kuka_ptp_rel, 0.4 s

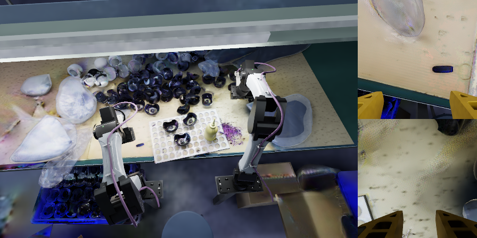R joints -9 112 90 -53 -2 -5, 426 -291 104, 27 -1 -96, -6 -100 0, 27. L joints 17 61 48 -57 1 4, 216 292 130, 32 8 -94, 23 -97 0, 58. Camera -160 41 921, 50 -1 -86, -6 -100 -2

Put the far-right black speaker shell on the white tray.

R: PTP_REL {A1 -6.09, A2 9.07, A3 8.17, A4 0.96, A5 0.63, A6 2.62}
R: GRIP(27.9)
L: GRIP(57.8)
